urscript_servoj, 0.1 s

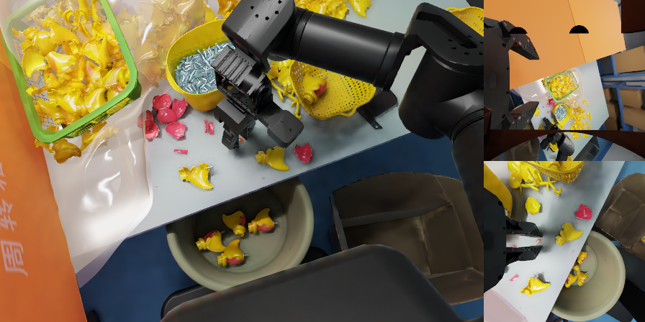R joints -71 -24 82 -69 37 -72 71, 419 -75 13, 0 1 -100, -49 87 1, 24. L joints -26 138 13 -96 140 79 -3, 369 343 531, 54 -12 -83, -27 -96 -3, 108. Camera 139 7 753, 29 -9 -95, -30 -95 0
servoj([-1.2367, -0.4190, 1.4302, -1.1990, 0.6518, -1.2519, 1.2465]) # right
rq_move(199) # right
servoj([-0.4559, 2.4038, 0.2233, -1.6833, 2.4399, 1.3868, -0.0458]) # left
rq_move(0) # left

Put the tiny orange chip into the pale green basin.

servoj([-1.2378, -0.4191, 1.4365, -1.1971, 0.6500, -1.2513, 1.2531]) # right
rq_move(201) # right
